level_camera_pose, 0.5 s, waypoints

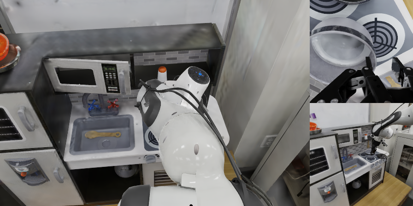R 22 789 596, -30 94 18, -56 -2 -83, 38. Camera 858, 0 74 67, 100 0 0
R505697399470594518444498417038

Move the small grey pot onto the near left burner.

R505702401470593519445499416038
